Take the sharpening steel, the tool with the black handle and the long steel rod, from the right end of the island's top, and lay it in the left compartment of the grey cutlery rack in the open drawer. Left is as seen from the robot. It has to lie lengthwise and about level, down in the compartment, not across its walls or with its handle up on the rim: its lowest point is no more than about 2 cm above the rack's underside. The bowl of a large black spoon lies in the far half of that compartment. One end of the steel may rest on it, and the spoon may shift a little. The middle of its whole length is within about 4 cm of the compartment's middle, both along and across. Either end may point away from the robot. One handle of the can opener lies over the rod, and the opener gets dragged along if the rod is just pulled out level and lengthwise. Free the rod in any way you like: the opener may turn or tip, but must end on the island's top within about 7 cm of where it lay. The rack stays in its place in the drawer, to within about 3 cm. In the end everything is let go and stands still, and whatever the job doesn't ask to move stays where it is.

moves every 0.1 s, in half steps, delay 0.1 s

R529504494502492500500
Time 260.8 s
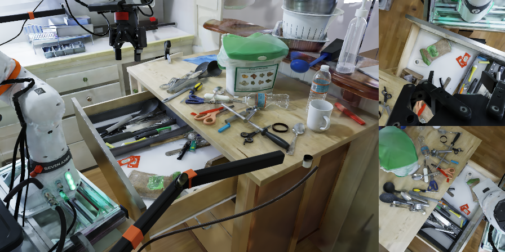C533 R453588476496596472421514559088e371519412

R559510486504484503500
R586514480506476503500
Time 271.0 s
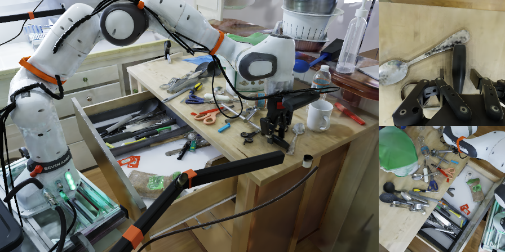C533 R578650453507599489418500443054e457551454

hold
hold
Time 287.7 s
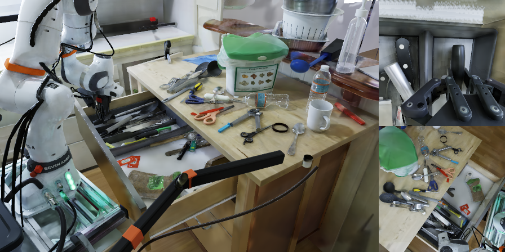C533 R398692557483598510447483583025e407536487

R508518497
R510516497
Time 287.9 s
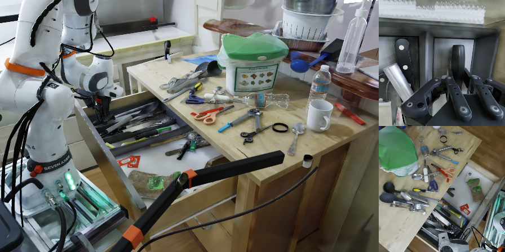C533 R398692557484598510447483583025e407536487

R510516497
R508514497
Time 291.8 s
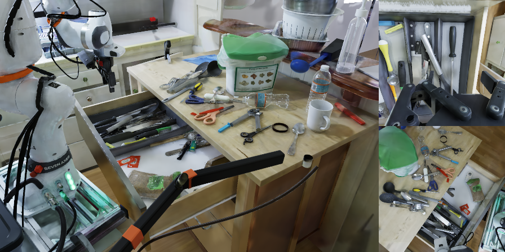C533 R411649556496600505449493585088e397517457

R501502504
R501500506
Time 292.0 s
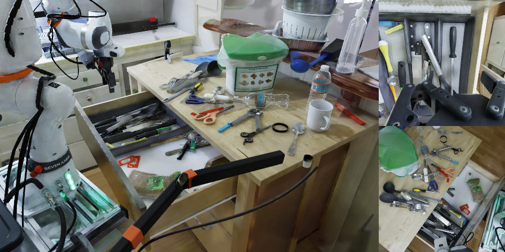C533 R411649556496600505448493585088e397517457

R501500504
hold
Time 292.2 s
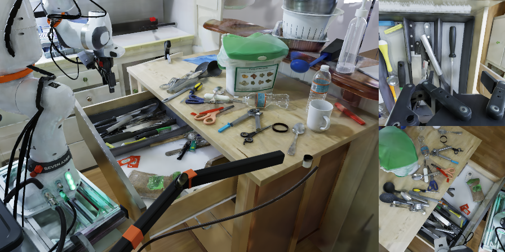C533 R411649556496600506448493585088e397517457

hold
hold
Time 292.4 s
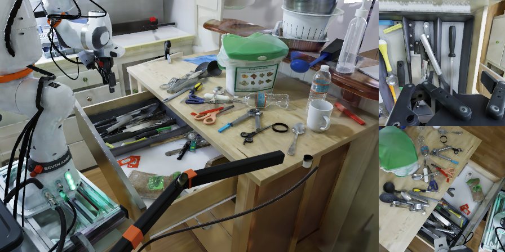C533 R411649556496600506448493585088e397517457

hold
hold
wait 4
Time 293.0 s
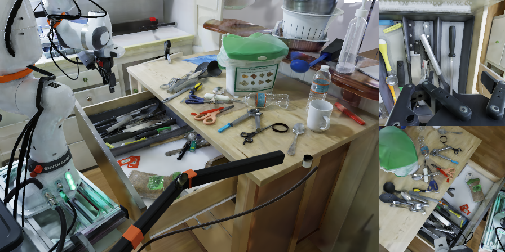C533 R411649556496600506448493585088e397517457

hold
hold
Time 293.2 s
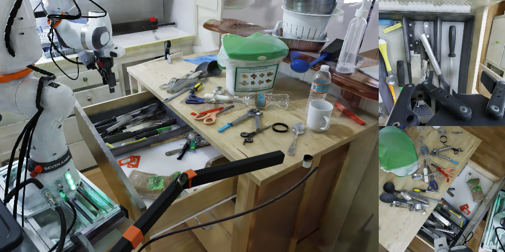C533 R411649556496600506448493585088e397517457

hold
hold
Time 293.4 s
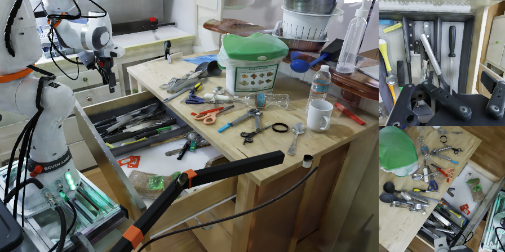C533 R411649556496600506448493585088e397517457

hold
hold
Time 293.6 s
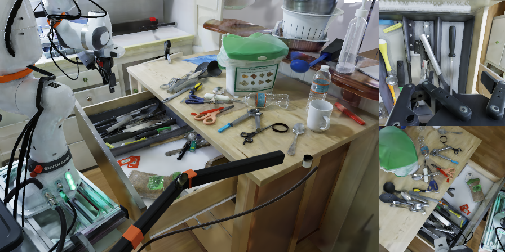C533 R411649556496600506448493585088e397517457

done
